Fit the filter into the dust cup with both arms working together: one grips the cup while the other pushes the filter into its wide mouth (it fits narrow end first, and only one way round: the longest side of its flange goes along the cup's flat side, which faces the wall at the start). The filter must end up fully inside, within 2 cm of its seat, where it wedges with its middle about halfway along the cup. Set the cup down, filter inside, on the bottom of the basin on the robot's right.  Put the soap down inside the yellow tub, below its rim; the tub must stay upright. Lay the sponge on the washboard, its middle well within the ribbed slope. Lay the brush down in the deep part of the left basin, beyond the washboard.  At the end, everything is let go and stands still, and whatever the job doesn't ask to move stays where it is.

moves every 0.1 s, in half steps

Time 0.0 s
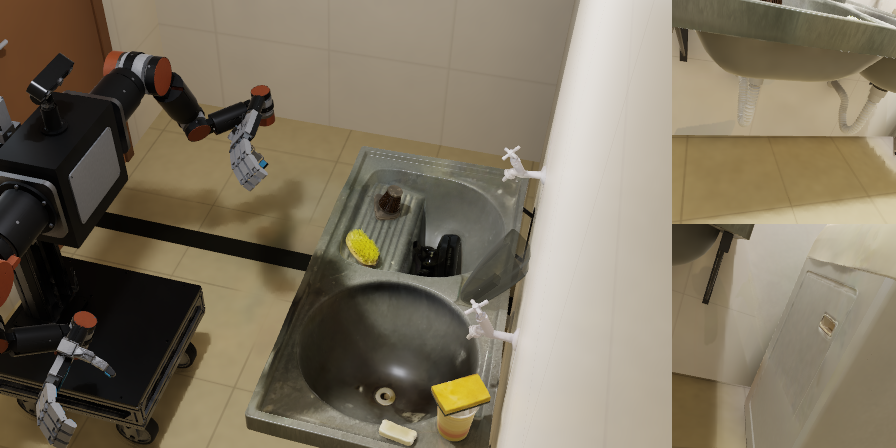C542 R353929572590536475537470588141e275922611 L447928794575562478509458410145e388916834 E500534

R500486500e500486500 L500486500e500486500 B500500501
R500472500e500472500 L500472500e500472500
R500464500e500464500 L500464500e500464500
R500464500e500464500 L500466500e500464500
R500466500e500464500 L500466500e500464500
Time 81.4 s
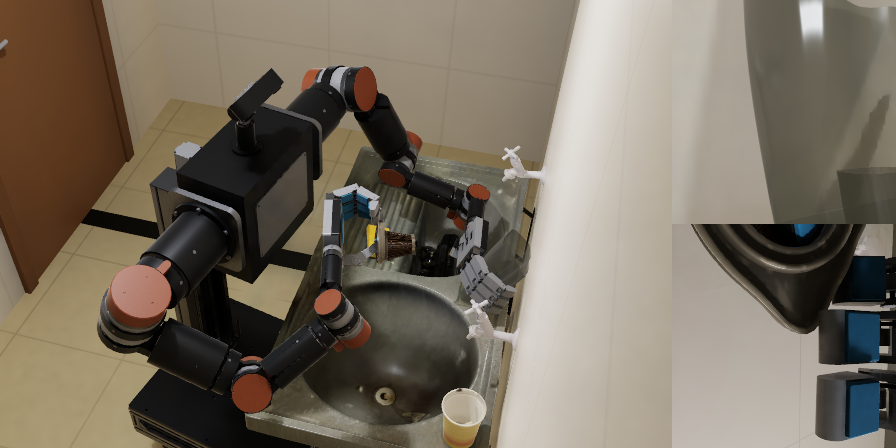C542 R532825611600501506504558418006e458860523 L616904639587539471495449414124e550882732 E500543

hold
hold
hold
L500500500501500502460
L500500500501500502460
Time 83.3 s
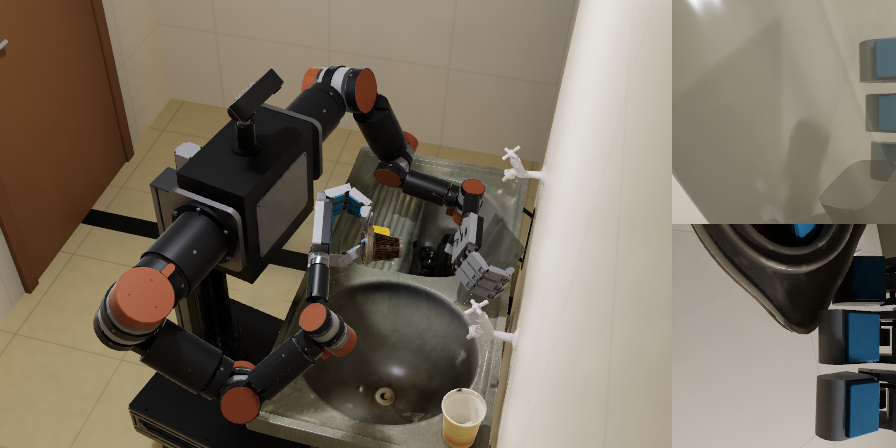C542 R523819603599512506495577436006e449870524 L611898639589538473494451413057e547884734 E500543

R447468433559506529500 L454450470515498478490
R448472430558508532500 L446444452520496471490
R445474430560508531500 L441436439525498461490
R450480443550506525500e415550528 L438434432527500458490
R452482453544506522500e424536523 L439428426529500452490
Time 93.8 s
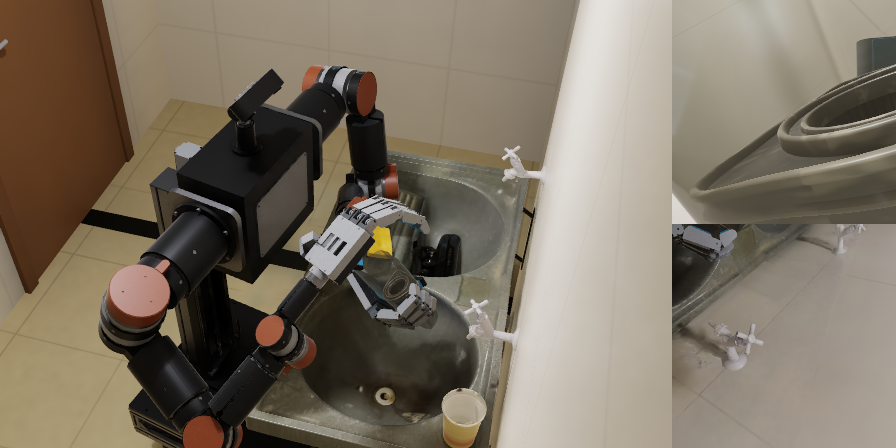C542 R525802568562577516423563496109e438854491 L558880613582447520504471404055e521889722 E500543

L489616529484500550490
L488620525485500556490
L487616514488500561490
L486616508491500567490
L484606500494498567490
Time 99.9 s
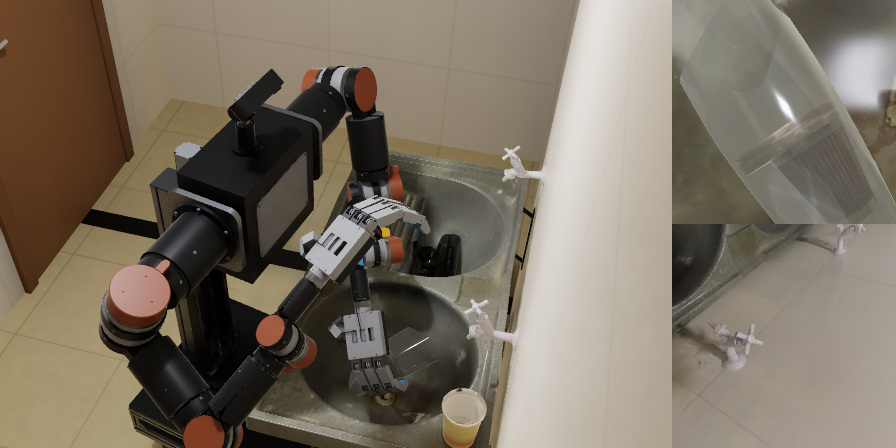C542 R525802568562577516423563496109e439854491 L529934606547575547549521416105e523881703 E500543

L477398520488510507500
L484424520491508505500
L493452515495504503500
L498476508
L500494500
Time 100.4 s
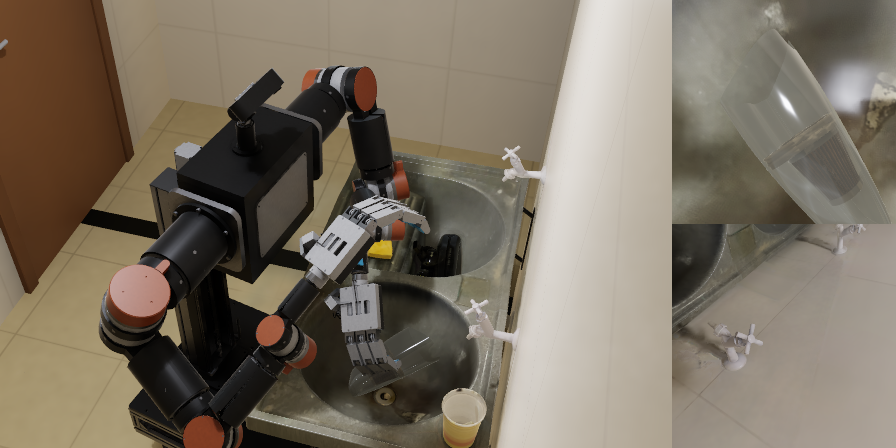C542 R525802568562577516423563496109e438854491 L525920609546579540545518412105e527882707 E500543

hold
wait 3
R504508500501502502500
R511516499503504505500
R526536497508510511500
R538554495514518517500
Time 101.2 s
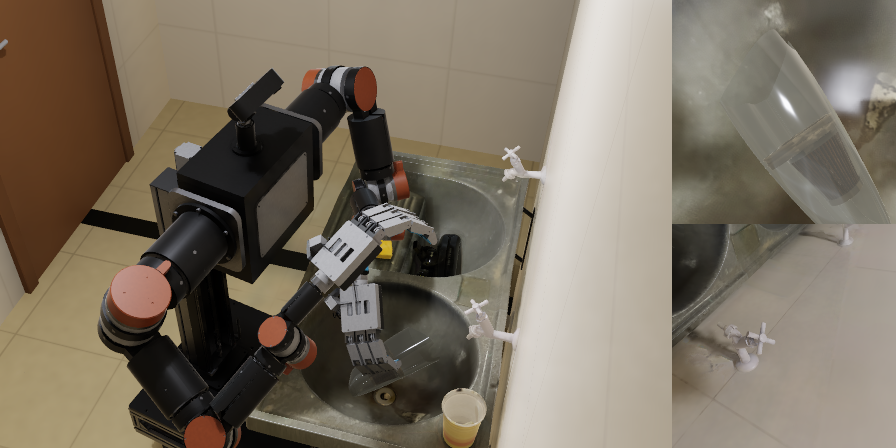C542 R529807567558580516419558505109e439857494 L525920609546579540545518412105e527882707 E500543

R548572492519526526500
R557584487522532531500
R555588479522538531500
R553588476521542534500
R549584473520544532500e534508545
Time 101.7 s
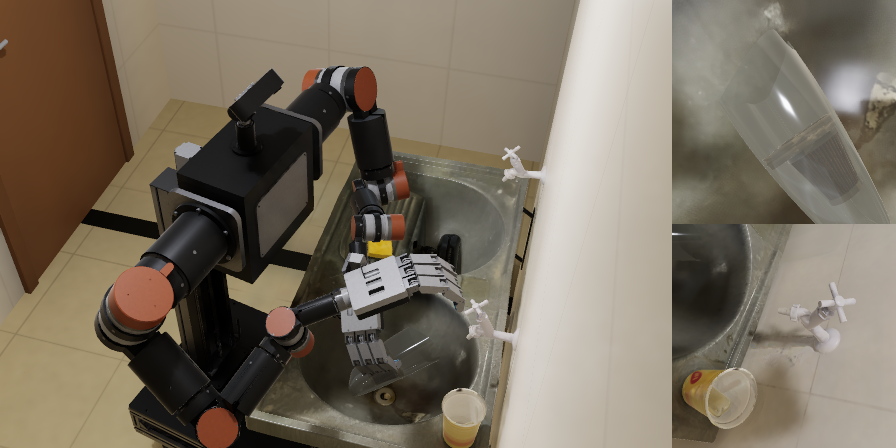C542 R544830561538591516415527546109e442863504 L525920609546579540545518412105e527882707 E500543

R550584466520550532500
R547582461518548529500
R547584456516550525500
R547584449513548520500e529510569
R549584448511544517500
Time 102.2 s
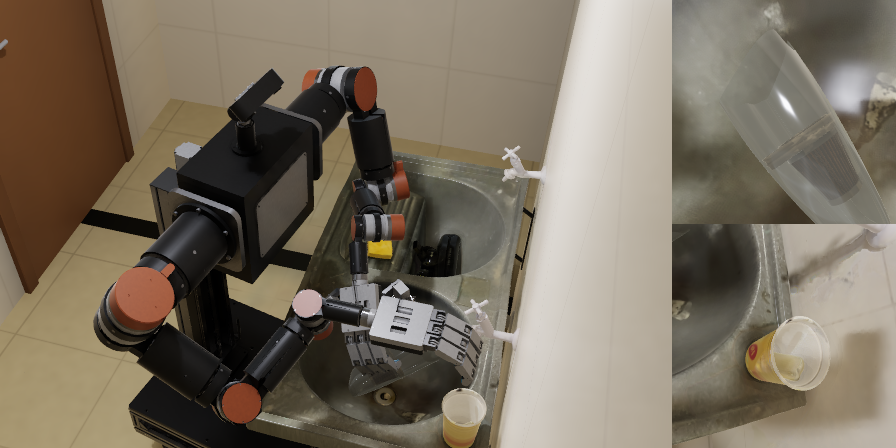C542 R558854547523596517444499583109e451865520 L525920609546579540545518412105e527882707 E500543

R550584445508538511500
R549582444503532505500
R541568455501524502500
R534556463500516500500
R525538475499510498500e508490502
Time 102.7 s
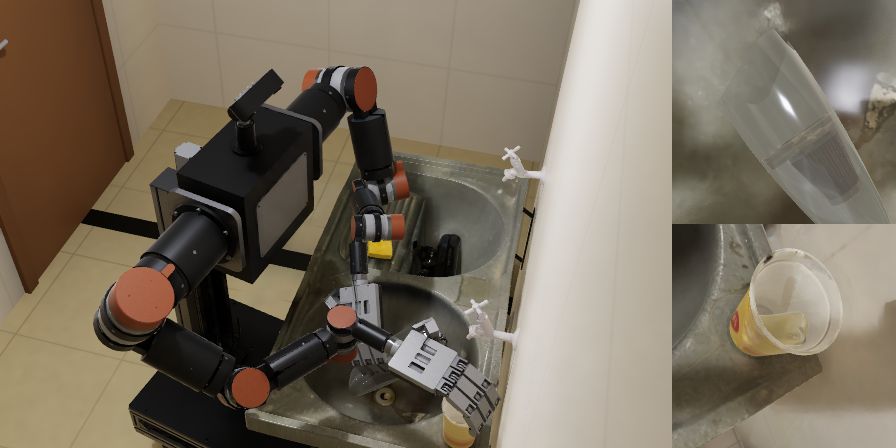C542 R570872535524596515465494594109e455865528 L525920609546579540545518412105e527882707 E500543

R513520486e506490494
R505508493
hold
hold
hold
R500508500
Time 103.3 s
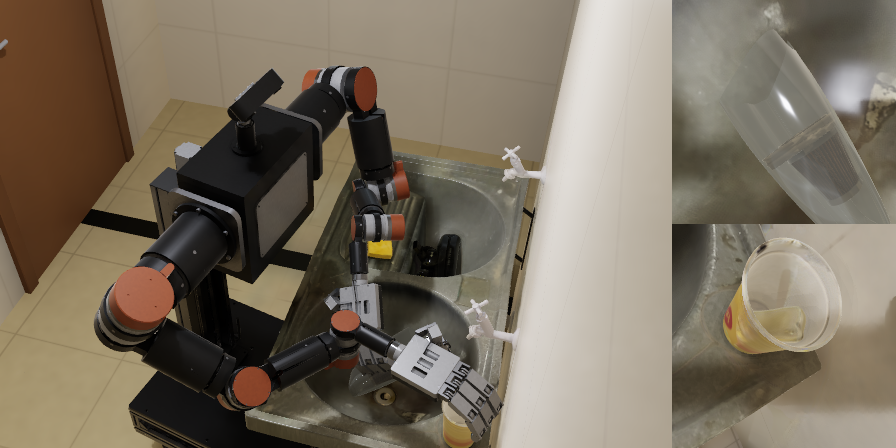C542 R571874533525596514466495594109e455864528 L525920609546579540545518412105e527882707 E500543

R500514500
R500530500
R502544499499502498500
R499546498
R498544501
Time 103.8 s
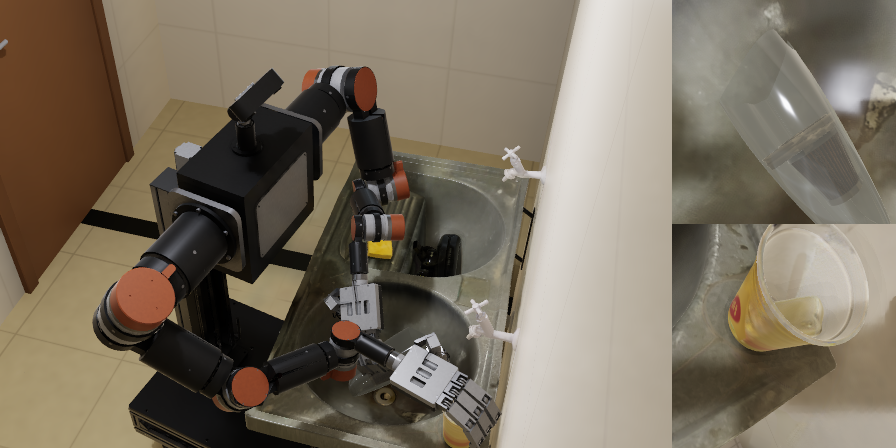C542 R571884533526596514467495594109e454866529 L525920609546579540545518412105e527882707 E500543

R500536500e499500498
R500532500e501496497
R501528497
R500526500
R500518500
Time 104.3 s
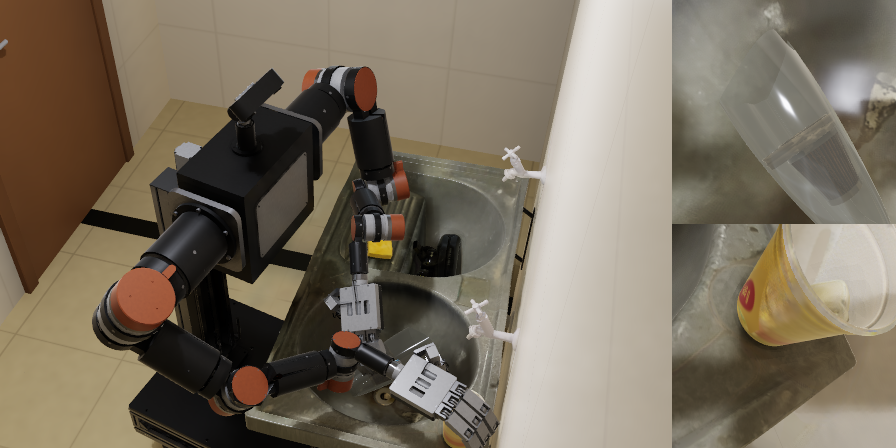C542 R571891533526596513467496594109e453867529 L525920609546579540545518412105e527882707 E500543

R501512502
R501506502
hold
hold
hold
R501500497500500500493
